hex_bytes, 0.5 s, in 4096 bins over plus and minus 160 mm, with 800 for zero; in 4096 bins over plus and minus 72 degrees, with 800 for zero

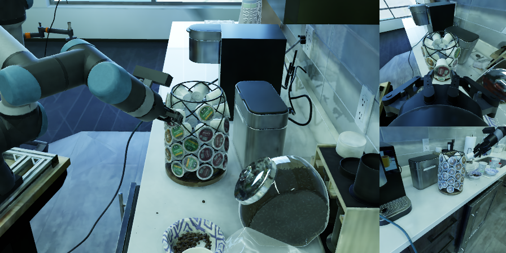R -54 491 922, 38 64 67, 86 3 -52, 45. Camera 749, 0 49 87, 100 0 0

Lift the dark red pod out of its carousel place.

82F70E7E175E81C850F11
